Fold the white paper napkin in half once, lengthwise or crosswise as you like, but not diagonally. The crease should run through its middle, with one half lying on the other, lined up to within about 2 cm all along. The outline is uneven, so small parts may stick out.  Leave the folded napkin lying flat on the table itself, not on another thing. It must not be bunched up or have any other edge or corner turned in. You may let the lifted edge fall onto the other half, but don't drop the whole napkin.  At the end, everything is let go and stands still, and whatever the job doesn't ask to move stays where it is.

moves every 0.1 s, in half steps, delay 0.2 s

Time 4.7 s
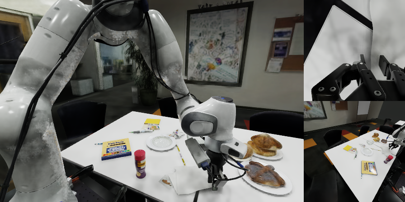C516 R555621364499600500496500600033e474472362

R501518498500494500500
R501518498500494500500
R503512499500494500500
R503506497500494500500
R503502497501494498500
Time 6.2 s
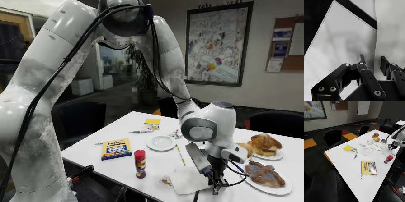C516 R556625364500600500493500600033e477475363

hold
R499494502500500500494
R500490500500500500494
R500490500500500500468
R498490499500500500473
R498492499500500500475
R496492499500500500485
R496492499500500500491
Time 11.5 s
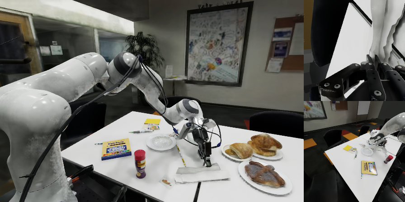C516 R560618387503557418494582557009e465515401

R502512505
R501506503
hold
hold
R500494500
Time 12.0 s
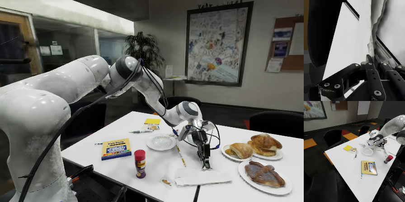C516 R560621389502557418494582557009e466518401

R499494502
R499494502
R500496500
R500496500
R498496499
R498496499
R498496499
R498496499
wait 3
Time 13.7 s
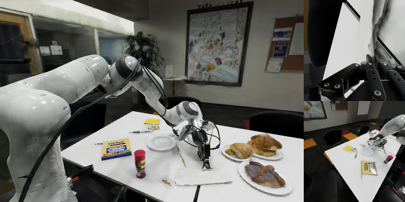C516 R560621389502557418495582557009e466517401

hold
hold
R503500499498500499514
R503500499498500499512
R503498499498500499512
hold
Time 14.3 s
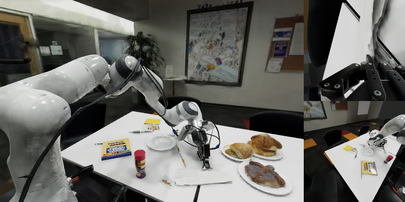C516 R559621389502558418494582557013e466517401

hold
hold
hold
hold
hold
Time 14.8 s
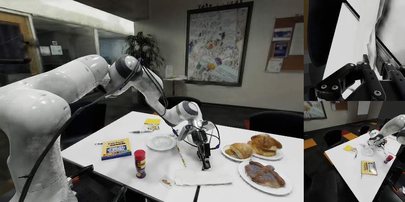C516 R559621389502558418494582557021e466517401

hold
hold
R499488515504500499500
R498478529509500499500
R494454542525500500500
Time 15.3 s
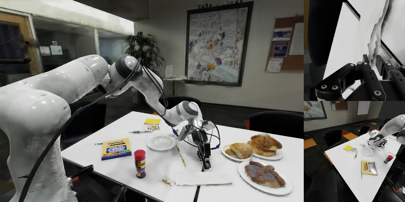C516 R560621389503557418494582557021e466516401

R489434551537500502500
R482424547549502504500
R470420536557502507500
R462422523561502508500
R456424512560500510500
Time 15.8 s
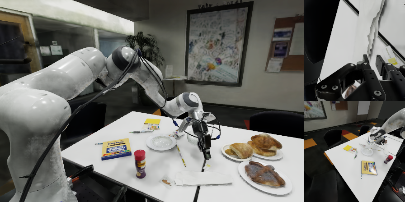C516 R562612396505568427496574568021e464506399

R449434506556500509500
R450442504552500509500
R454466505538500507500
R462484506527500507500
R471500509518498504500
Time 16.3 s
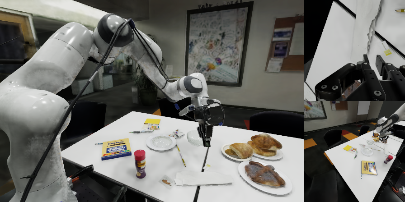C516 R560598398503586449495551586021e460484391

R479510512513498505500
R485510512511498504500
R487508513509498503500
R491502507508498501500
R494498504506500500500
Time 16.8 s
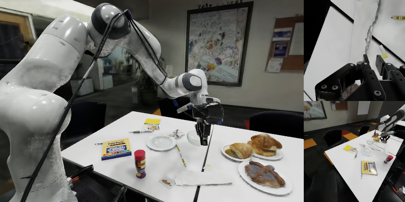C516 R557597398502589455494545589021e458478387

R497496501
hold
hold
hold
R502504501
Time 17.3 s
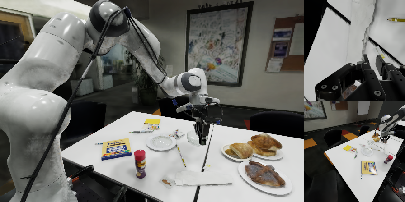C516 R555596399502591458494542590021e458476386

R502504501
R502504501
R503502499
R504502499
R504502499
R504502499
R504502499
R504502499
R504502499
R504502499
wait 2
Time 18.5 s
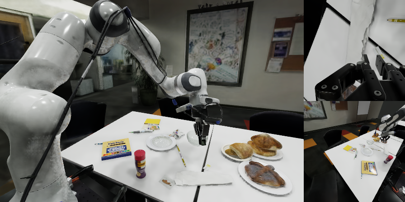C516 R555597399501591458493542591021e458476386

hold
R504498501
hold
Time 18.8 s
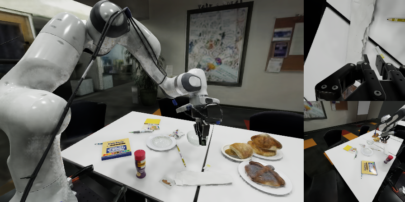C516 R556597399502591458493542590021e458476386

done
